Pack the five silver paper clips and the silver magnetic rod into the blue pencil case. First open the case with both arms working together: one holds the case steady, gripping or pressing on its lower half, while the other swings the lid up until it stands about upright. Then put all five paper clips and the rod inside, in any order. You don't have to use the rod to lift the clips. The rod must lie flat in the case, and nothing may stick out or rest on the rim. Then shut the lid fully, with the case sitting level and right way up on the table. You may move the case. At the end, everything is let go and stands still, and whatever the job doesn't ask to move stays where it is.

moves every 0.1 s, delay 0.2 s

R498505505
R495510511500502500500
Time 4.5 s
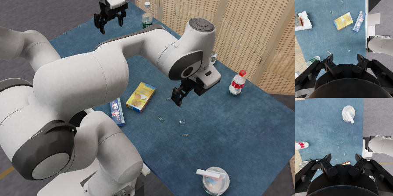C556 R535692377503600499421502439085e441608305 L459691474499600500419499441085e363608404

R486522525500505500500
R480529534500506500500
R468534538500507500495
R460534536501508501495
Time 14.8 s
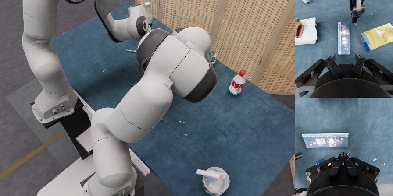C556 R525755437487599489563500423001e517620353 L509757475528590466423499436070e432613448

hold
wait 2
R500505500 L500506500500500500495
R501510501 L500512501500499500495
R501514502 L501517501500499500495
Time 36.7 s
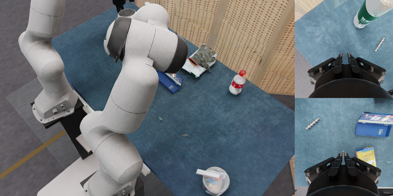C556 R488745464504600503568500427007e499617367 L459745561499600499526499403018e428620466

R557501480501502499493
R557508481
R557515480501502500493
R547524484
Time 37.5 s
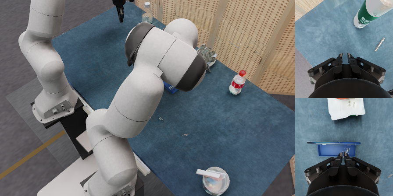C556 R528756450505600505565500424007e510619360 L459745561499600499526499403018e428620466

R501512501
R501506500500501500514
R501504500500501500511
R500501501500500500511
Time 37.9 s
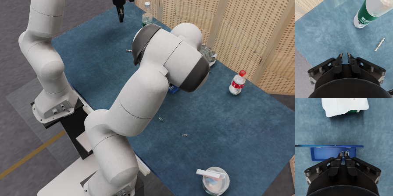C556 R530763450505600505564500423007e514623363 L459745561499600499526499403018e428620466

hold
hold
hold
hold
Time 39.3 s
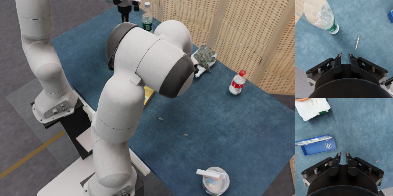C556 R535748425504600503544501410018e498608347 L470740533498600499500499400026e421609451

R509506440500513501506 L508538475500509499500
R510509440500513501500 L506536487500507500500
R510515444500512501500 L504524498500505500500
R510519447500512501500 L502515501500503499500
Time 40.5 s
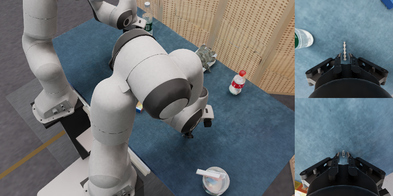C556 R543763377501600501503501400024e500606336 L475760517499600500480499402027e429613453

hold
hold
R499502499 L506501500500499500500
R499504499500499500500 L511502499
R500505499500499500494 L509505498
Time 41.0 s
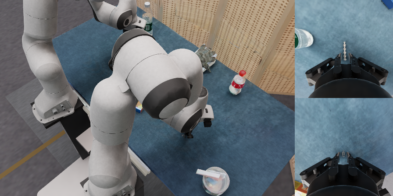C556 R543763377501600500503500400024e500606336 L475760517499600500480499402027e429614453

R500505500500500500494 L503506498
R501504501500500500491 L498506501
R501503501500499500495 L500506501
R501503501 L501506500
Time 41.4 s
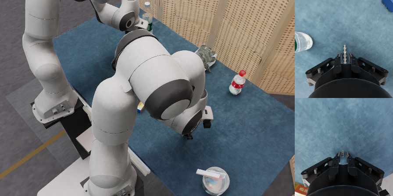C556 R543764376501600500503500400018e501607336 L478762516498600500481499402027e432615453

R501503500 L501505500
R500503501 L500502500500499500473
R500502501 L500500500500499500473
R501502501 L501500500500500500476
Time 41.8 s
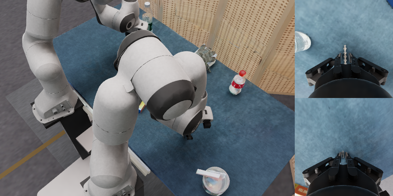C556 R543765376501600500504500400015e502607336 L478764516498600500481499402025e433616454

R501502501 L501500500500500500486
R501502501 L500500500500500500489
L500500500500500500489
R500501500500500500485 L500500500500500500489
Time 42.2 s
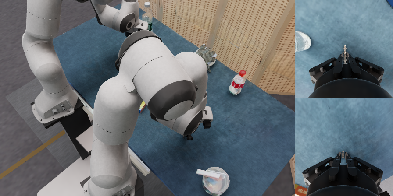C556 R543765377501600500504500400015e503608337 L478764516499600500481499402011e433616454

R500501500500500500485
R500501500500500500488
R500501499500500500494
R500501499500500500493
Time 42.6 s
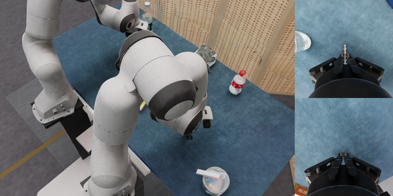C556 R543765377501600501504500400007e503608337 L478764516499600500481499402011e433616454

R500501499500501500493
R500494499500500500493
R500487500
R497474512500494500493
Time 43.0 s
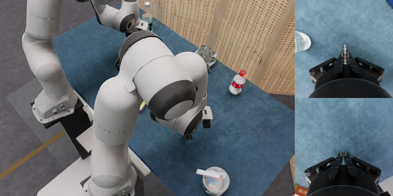C556 R543765377501600501504501400007e501607337 L478764516499600500481499402011e433616454

R493466526500489500493
R489469545500487499493
R489475554500487499493
R490486559500487500493
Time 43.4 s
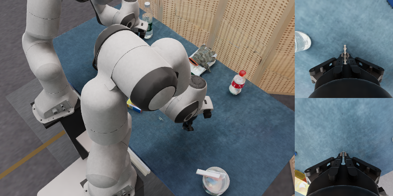C556 R541753388503600502518501402007e490603339 L478764516499600500481499402011e433616454

R492490558500486500493
R491496560500486499493
R490498560500486499493
R491504560500486498493
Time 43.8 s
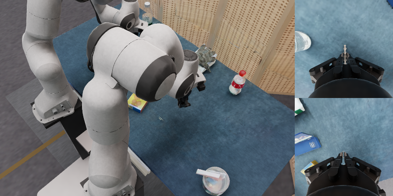C556 R538748411503600503536502407007e491604343 L478764516499600500481499402011e433616454

R492508561500487498493
R493516552500488498493
R495520545499489499493
R499523527499492499493
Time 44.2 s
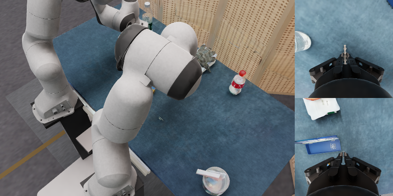C556 R533750436505600505555501417007e506612350 L478764516499600500481499402011e433616454

R500523515500494499493e511517520
R501517503501497499493e503508512
R500511501
R500506500500500499514
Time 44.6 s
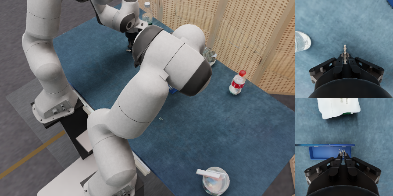C556 R532760447505600505564501423007e514621359 L478764516499600500481499402011e433616454

R501503501500500499511
R500501501500500500511
hold
hold
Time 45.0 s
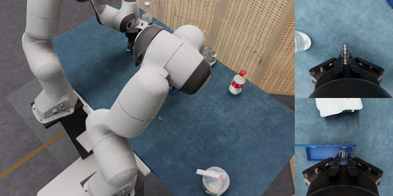C556 R532762447506600505564500423018e514622361 L478764516499600500481499402011e433616454

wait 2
R500492500
R500484500
R497473491500512501500
R493468481500524502500
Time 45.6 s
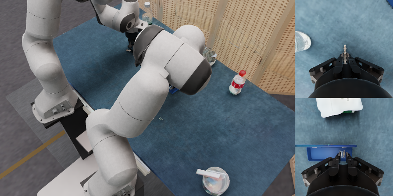C556 R532761447505600506564501423018e513621360 L478764516499600500481499402011e433616454

R487475464500531502500
R483483455500534502500
R481494449500534502505
R482498451501534502505
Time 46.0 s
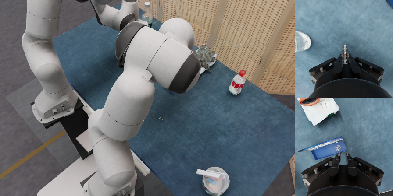C556 R529750437505600503531502405018e503612353 L478764516499600500481499402011e433616454

R483503453501535502505
R483507453500535501500
R484513455499534501500
R485517458500533501500
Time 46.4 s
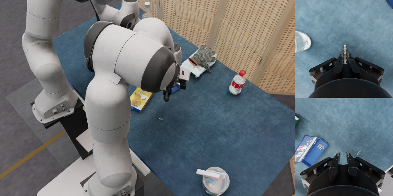C556 R521750416502600501478502403023e487604347 L478764516499600500481499402011e433616454

R489522470500528501500
R494523478500522500500
R498518492500514500500
R500513497500509500500
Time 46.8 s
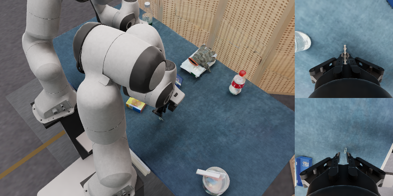C556 R515759400501600499434500425024e485603345 L478764516499600500481499402011e433616454

R500504501500504499500
R499500502
hold
hold
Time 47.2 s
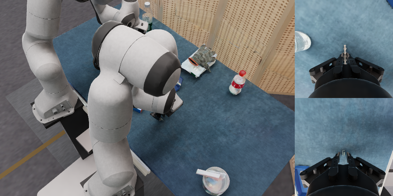C556 R515762400501600499428500430024e492605346 L478764516499600500481499402011e433616454

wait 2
R500502499
R500504498
R500506499500500500494
R499505501500500500494
R500504502500501500492
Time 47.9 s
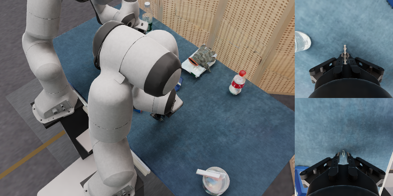C556 R515763399501600499428500430023e492605347 L478764516499600500481499402011e433616454

R500503501
R500503500
R500502501
R500502501
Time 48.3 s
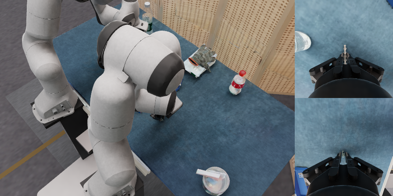C556 R515764399501600499428500431014e494606347 L478764516499600500481499402011e433616454

R500502501
R501503501
R501502501
hold
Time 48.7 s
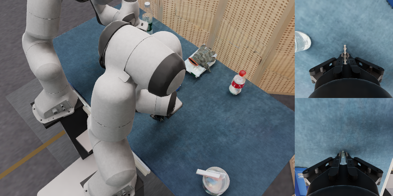C556 R515765399501600499428500431014e495607348 L478764516499600500481499402011e433616454

hold
R499501500500500500485
R500501500500500500485
R500500500500500500488
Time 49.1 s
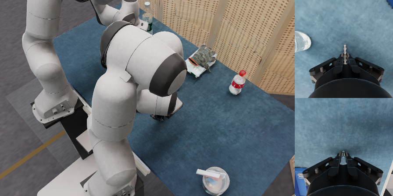C556 R515765399501600499428500431013e496607348 L478764516499600500481499402011e433616454

R500500500500500500494
R500500500500500500493
R500500500500500500493
R500494500
R500487500
R502474505500489500493
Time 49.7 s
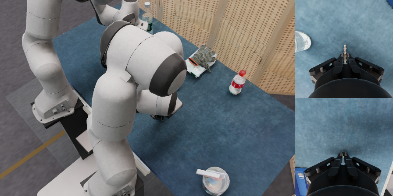C556 R515765399501600500428500431007e494606348 L478764516499600500481499402011e433616454

R503466510500479499493
R507468526500471499493e460492497
R510472539500465499493e484498501
R513482547500467499493
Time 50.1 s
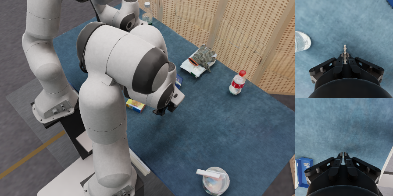C556 R516756403502600501443502418007e484603345 L478764516499600500481499402011e433616454

R516493544500467499493
R516500544500467499493
R515500546499468499493
R515504547499467498493
